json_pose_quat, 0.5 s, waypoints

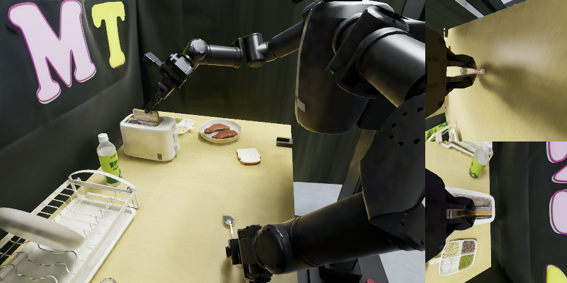R 673 -102 205, 64 -1 -77, -1 -100 0, 12. L 211 344 17, 20 -53 -82, 93 35 0, 13. Camera 171 805 662, 20 -83 -52, -97 -23 0
{"right": {"position": [0.673, -0.102, 0.205], "rotation": [0.003, 0.941, -0.006, 0.338], "gripper": 0.012}, "left": {"position": [0.211, 0.344, 0.017], "rotation": [0.247, 0.542, 0.785, -0.170], "gripper": 0.013}}

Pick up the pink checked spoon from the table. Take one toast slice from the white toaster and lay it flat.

{"right": {"position": [0.674, -0.102, 0.276], "rotation": [0.001, 0.940, -0.006, 0.341], "gripper": 0.011}, "left": {"rotation": [0.247, 0.541, 0.785, -0.170], "gripper": 0.000}}
